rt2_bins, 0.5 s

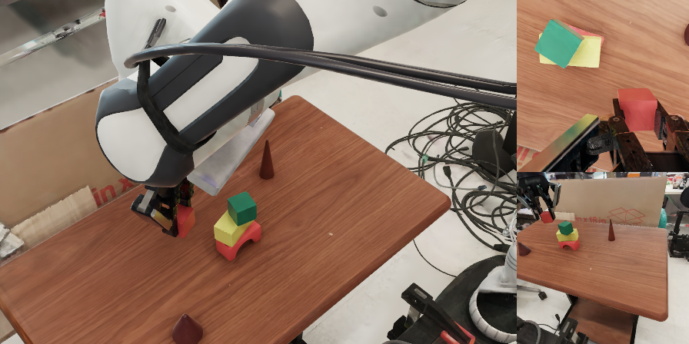R 596 99 93, 1 0 -100, -43 90 0, 30. Camera 116 355 730, 54 -44 -72, -63 -77 0

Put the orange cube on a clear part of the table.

0 131 135 105 128 128 126 255
